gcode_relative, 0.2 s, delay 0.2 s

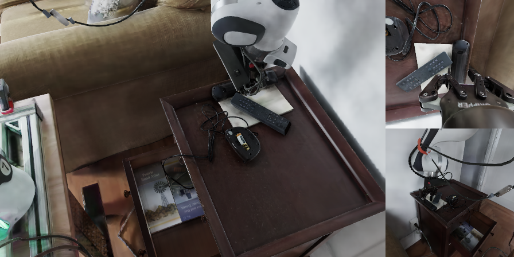R 650 180 290, -5 22 -97, -7 97 22, 59. Camera 303 -386 1026, 18 52 -83, 95 -32 0

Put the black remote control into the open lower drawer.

G91 G1 X0.0 Y0.3 Z-2.5 A0.0 B-0.2 C0.0 S58.7
